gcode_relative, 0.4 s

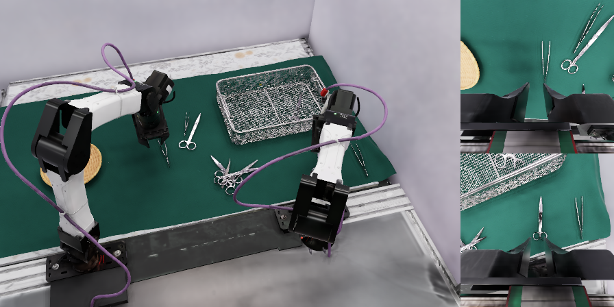R 154 -380 85, 54 -17 -82, -30 -95 -1, 29. L 300 87 81, 41 4 -91, 8 -100 -1, 34. Camera -510 49 1008, 60 -14 -78, -23 -97 0

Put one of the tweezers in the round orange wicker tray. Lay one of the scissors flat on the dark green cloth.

T1 G91 G1 X5.2 Y-3.4 Z-8.8 A-0.1 B-0.4 C-0.1 S29.0
T2 G91 G1 X1.9 Y-4.8 Z-9.1 A-0.1 B-0.1 C0.1 S33.0
